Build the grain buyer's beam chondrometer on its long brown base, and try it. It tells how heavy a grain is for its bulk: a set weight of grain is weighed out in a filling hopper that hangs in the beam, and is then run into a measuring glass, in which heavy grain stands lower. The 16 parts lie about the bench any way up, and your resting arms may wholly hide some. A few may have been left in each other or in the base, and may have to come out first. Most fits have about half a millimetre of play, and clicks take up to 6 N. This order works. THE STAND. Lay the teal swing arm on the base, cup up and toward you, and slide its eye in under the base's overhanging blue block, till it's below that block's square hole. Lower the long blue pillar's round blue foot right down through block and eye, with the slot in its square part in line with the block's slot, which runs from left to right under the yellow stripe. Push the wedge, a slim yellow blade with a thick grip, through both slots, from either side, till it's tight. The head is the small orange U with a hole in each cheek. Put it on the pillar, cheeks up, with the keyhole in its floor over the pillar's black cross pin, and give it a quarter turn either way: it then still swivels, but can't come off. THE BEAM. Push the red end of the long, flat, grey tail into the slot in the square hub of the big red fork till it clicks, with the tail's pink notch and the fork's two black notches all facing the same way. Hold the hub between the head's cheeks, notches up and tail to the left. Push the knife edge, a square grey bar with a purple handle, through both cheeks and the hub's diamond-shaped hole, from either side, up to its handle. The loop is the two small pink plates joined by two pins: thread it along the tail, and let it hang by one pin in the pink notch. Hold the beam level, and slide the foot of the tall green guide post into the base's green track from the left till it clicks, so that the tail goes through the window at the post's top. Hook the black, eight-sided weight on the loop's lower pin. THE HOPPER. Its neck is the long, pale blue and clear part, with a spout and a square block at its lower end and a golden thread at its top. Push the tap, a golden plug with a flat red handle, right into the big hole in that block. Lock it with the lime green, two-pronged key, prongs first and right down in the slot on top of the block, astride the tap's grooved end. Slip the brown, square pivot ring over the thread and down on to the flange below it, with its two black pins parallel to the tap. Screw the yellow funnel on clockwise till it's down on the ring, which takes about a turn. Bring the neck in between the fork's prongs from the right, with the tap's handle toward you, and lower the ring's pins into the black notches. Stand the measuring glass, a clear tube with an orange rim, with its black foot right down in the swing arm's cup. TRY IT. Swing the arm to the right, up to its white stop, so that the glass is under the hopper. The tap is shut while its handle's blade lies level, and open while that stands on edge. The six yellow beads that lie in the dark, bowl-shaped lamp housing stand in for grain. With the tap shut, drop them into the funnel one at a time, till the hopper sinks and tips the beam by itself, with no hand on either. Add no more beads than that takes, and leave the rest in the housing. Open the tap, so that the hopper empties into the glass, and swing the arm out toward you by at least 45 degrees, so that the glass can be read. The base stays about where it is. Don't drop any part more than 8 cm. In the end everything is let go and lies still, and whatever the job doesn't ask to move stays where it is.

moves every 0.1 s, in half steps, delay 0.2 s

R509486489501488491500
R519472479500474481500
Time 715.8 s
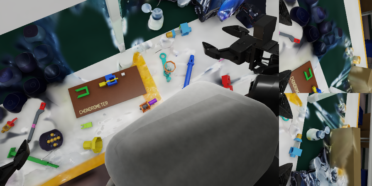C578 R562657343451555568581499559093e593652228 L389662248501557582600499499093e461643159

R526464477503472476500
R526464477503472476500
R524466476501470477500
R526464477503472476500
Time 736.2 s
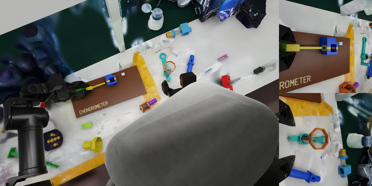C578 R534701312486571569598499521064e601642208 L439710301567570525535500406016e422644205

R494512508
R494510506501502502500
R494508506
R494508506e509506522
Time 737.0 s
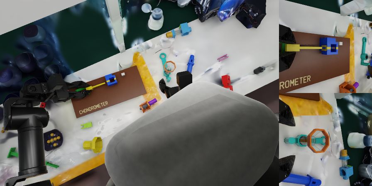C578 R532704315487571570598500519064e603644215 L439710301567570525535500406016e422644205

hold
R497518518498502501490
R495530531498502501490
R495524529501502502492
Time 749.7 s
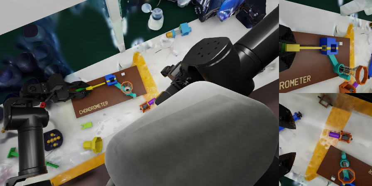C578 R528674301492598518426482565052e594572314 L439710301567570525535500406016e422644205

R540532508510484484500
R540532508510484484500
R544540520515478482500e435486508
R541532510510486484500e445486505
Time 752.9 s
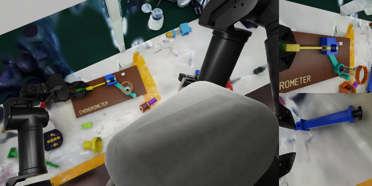C578 R555703315512588547403500524052e558579317 L439710301567570525535500406016e422644205

R547486464476496503500e520424491
R544484461478498503500e520432489
R533484477485500500500e516454491
R514490491e509478495
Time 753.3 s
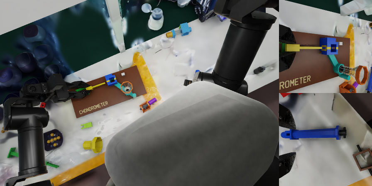C578 R559703306505595531402499519052e561566316 L439710301567570525535500406016e422644205

R505496503
hold
hold
hold
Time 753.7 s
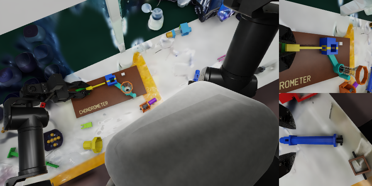C578 R563701303505597525402500519052e563561315 L439710301567570525535500406016e422644205

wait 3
R480502498500502506500e509504501
R426504492500508525500e529512505
R358498495498516547500e555520508
R310476508497524564500e578524507
R286442539501532575500e593530502
R294404572506536578500e599534496
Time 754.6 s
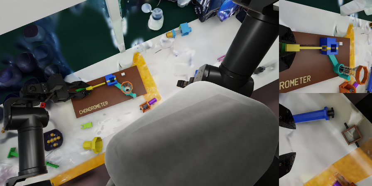C578 R543701303484596524406478527052e571563315 L439710301567570525535500406016e422644205

R327376602512538576500e597532488
R374366612512536565500e585528483
R423382600511530549500e568522483
R461422569508520531500e540514487
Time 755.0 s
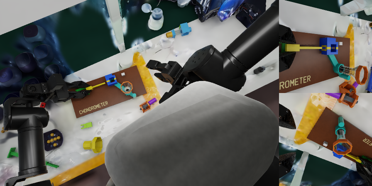C578 R505680319445574538441433544052e590569314 L439710301567570525535500406016e422644205

R488470527504508511500e515508495
R497496505
hold
hold
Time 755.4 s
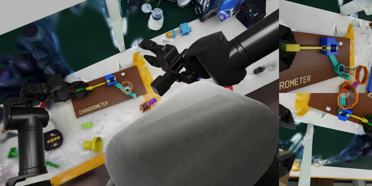C578 R498667331437561549460421547052e598571312 L439710301567570525535500406016e422644205

hold
R493496498497502505500e508508498
R479486498492506520500e527526491
R468470506486510536500e553548481
R474454525486516547500e575564466
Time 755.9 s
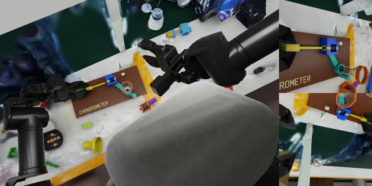C578 R496666330436559548463421548052e600573311 L439710301567570525535500406016e422644205

R499442549489522552500e590570446
R536436573493526551500e598564427
R579436588500530546500e601548409
R618440593508530537500e596528398
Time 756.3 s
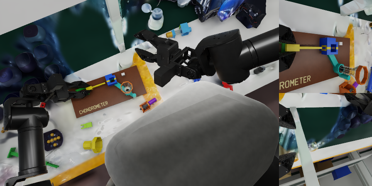C578 R492654336424539552497418557052e615584303 L439710301567570525535500406016e422644205

R641452581512526525500e586504395
R648460564515522514500e570484402
R634468543514518506500e551472417
R603478526513512500500e535470438
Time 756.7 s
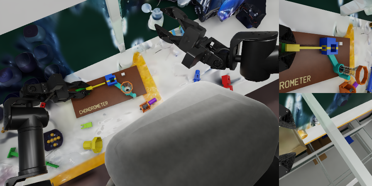C578 R515641353427515567528418550052e634589284 L439710301567570525535500406016e422644205

R560488510508506498500e518478463
R527496504e508490485
R504498501
hold
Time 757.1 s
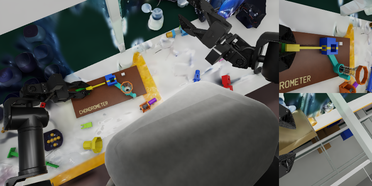C578 R533637357432510573532415541052e641585272 L439710301567570525535500406016e422644205

hold
hold
R499498503501498502500e499502503
R492496509506498504500e494506513
R485494519511496507500e487516525
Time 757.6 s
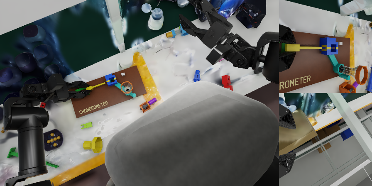C578 R533637357432510573532415541052e640585272 L439710301567570525535500406016e422644205

R474494523512492513500e482526535
R476494529514494517500e477538539
R476498529515496520500e473554534
R484504528514500525500e471568526
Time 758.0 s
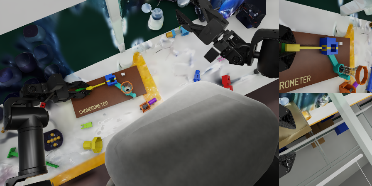C578 R529635361429498571537414535052e638589277 L439710301567570525535500406016e422644205

R500516527510504530500e469578516
R520526523508508531500e471582501
R538536521505512528500e475582487
R556544518502516527500e479578475
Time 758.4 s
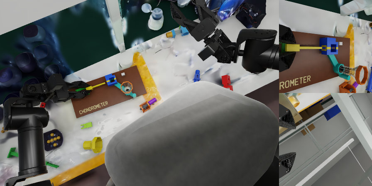C578 R527634367432477570554420526052e632602282 L439710301567570525535500406016e422644205

R569548512501518523500e481570468
R569550505497518518500e487556464
R559542502498514513500e490542470
R537528499499508509500e492526482
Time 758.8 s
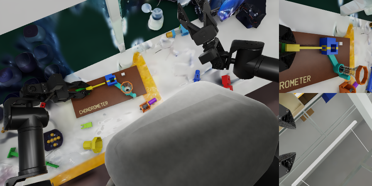C578 R538642369445464575570431518052e627617278 L439710301567570525535500406016e422644205

R517514501e498510492
hold
hold
hold
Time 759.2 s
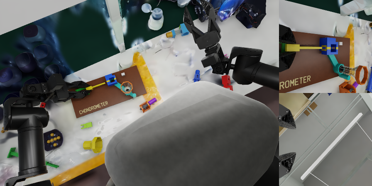C578 R545647370451462579574435514052e626622274 L439710301567570525535500406016e422644205

hold
R498508494497502503500e499504496
R497528476488504510500e497514484
R492556450476506518500e495528466
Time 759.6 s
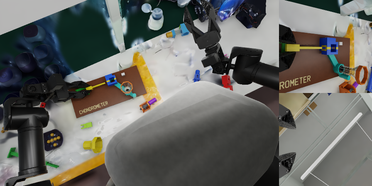C578 R545647370452462579575435514052e626622273 L439710301567570525535500406016e422644205

R493584425466510526500e496538447
R499602404456514533500e493544431
R507614384449520537500e493544412
R519620368443528537500e494538395
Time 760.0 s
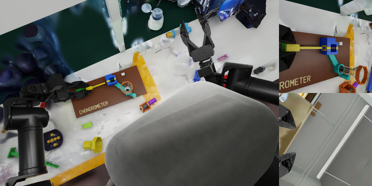C578 R544659359462471588585451520052e625628265 L439710301567570525535500406016e422644205

R528622352438532535500e494528384
R536614344437536533500e495514378
R543602339440540528500e494502376
R544586343444538522500e492490383
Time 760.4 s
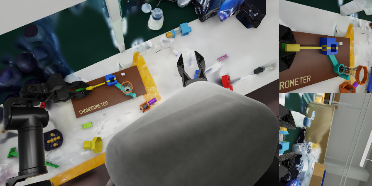C578 R548680336483498599596479516052e624635248 L439710301567570525535500406016e422644205

R544570354449536518500e494480395
R540552374458532513500e493476414
R528534403467524508500e494478435
R517518442480514504500e498484461
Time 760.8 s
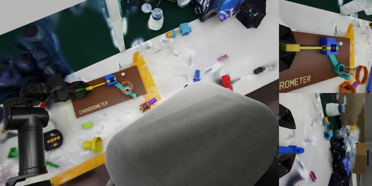C578 R558700302510540591599499490052e622633223 L439710301567570525535500406016e422644205

R508504479492506502500e500492485
R503502495
hold
hold
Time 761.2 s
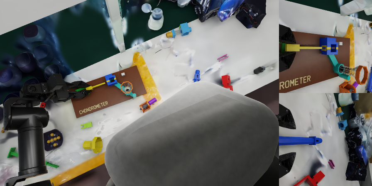C578 R561703291516551584598500481052e622630215 L439710301567570525535500406016e422644205

hold
R501506510e499504504
R506518532e496510514
R506520540e495514518
R503510524e497508511
R500502506
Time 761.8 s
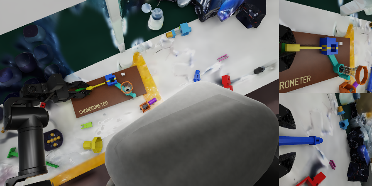C578 R562706294516552584598500481052e621631216 L439710301567570525535500406016e422644205

hold
hold
hold
R503512522502498499490
R506520540502498499490
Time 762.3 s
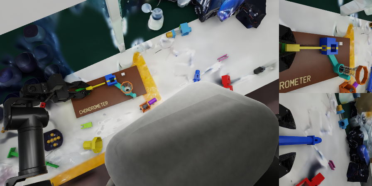C578 R562706296517551584598500480052e621632218 L439710301567570525535500406016e422644205

R508516537502500499493
R505512530
R506514525
R506510525
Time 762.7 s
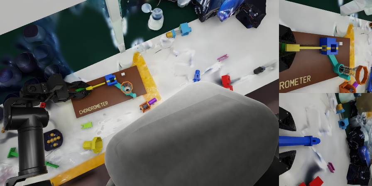C578 R563710302516551585598500481043e620634220 L439710301567570525535500406016e422644205

R504506518
R502506514
R502508512
R502506512
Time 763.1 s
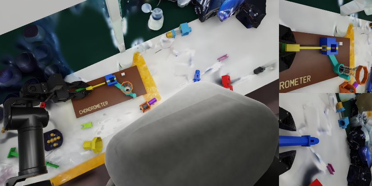C578 R564712306516551585598500481043e620635222 L439710301567570525535500406016e422644205

R502506512
R504506511
R504506511
R501504510
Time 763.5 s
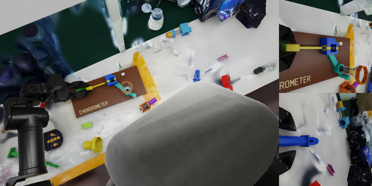C578 R564713308516551585598500481043e619636223 L439710301567570525535500406016e422644205

R500502506
hold
hold
hold
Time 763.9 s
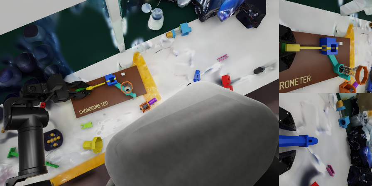C578 R565714309516551585598500481043e619636224 L439710301567570525535500406016e422644205

R500500500500500500460
R500500500500500500460
R500500500500500500468
R500500500500500500479
R500500500500500500479
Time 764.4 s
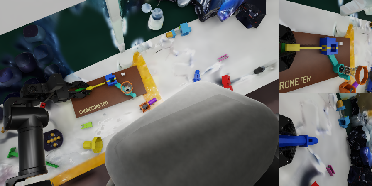C578 R565714309516551585598500481022e619636224 L439710301567570525535500406016e422644205

R500500500500500500479
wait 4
R501486502e507494502
R503452501e523480505
R503422501e537468509
R497430499e530472509
R497466499e514486506
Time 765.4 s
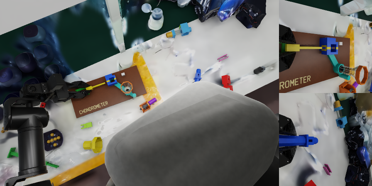C578 R565708309516551585598500481022e622634224 L439710301567570525535500406016e422644205

R499492498
hold
hold
hold
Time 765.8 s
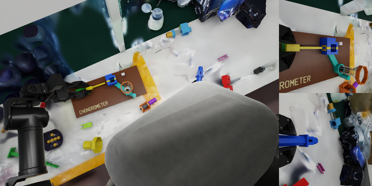C578 R565702309516551585598500481022e625631225 L439710301567570525535500406016e422644205

hold
R501496502e502498499
R503492510504496499490e505496503
R507486523509490495490e511490507
R508478533512486492490e518484511
R511472541513480489490e523478514
R507464548517474488490e528472516
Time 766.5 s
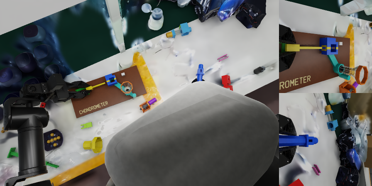C578 R565699312513547587599499486022e627630226 L439710301567570525535500406016e422644205

R504458553519470486490e530468522
R498454553520464483490e532462528
R489448552521460481490e533458531
R480448548522454476490e532454536
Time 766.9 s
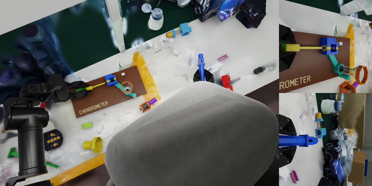C578 R565693320500537593600492503022e631625229 L439710301567570525535500406016e422644205

R467450542521448474490e532448542
R458454532520444471490e530446549
R450462520519438467490e528442554
R442468508516434465490e523440560
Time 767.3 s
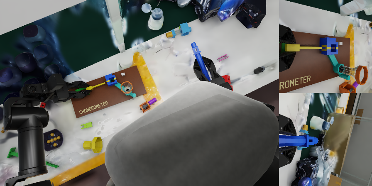C578 R558682330468525592588471538022e639614238 L439710301567570525535500406016e422644205

R438480497515432462490e517440566
R436492483514430460490e510442570
R438504471513428456490e503444575
R447516465513428454490e496446579
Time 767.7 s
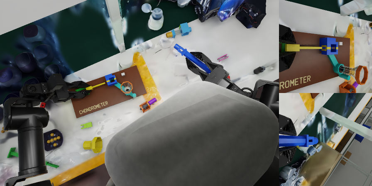C578 R545677330434529569548446569022e643602251 L439710301567570525535500406016e422644205

R456522460512428452490e486450582
R466530460513428450490e478454583
R474532464513430450490e470460585
R480532471515434449490e462468584
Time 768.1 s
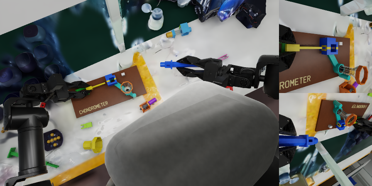C578 R535682321420552531486434574022e641591267 L439710301567570525535500406016e422644205

R485530480520436450490e455476584
R484522490520438452490e448482580
R480516502523442455490e441490578
R473508513526448458490e437496573
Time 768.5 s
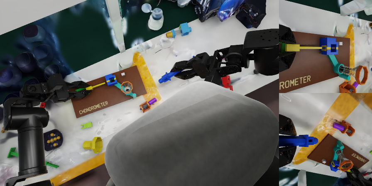C578 R532690314438579502431444546022e633585285 L439710301567570525535500406016e422644205

R464498520528452462490e433502567
R451486524530456467490e431508560
R442478529531462471490e429514554
R433468528531466478490e429518548
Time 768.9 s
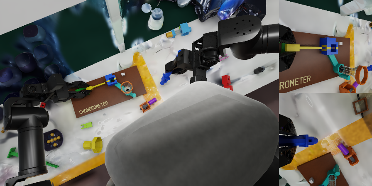C578 R527692317467594501406467505022e620584299 L439710301567570525535500406016e422644205

R426460524530470482490e429520541
R423454522531476486490e431524535
R418448518529482491490e433526528
R420444511525486494490e436528523
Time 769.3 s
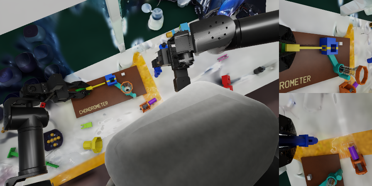C578 R515685323482597517404486477022e606588309 L439710301567570525535500406016e422644205

R423440508524490497490e438526518
R430442504521492500490e445526513
R437444499520494502490e451524510
R447448498515498501490e456522506
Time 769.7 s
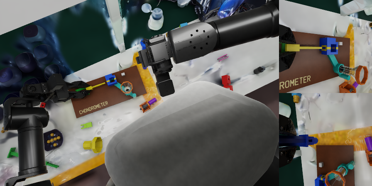C578 R500674325485593534406497467022e593593314 L439710301567570525535500406016e422644205

R455452496511500503490e461520504
R462458500511500503490e469516502
R472468498509500503490e475512502
R479476498505502503490e484508501
